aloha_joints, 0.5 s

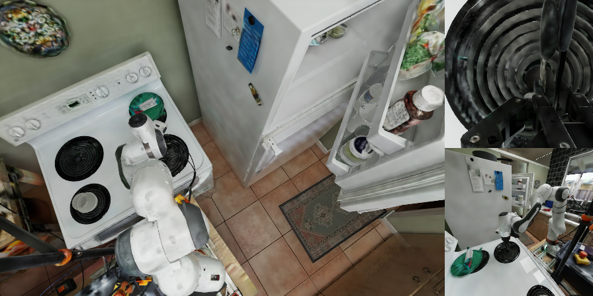R joints 48 7 27 -127 -5 132 4, 513 -140 33, -4 2 -100, 28 96 1, 22. Camera 50 -181 1073, 28 -20 -94, -59 -81 0
[0.843, 0.122, 0.463, -2.211, -0.091, 2.300, 0.065, 0.25]

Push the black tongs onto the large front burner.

[0.845, 0.135, 0.453, -2.237, -0.120, 2.381, 0.098, 0.00]
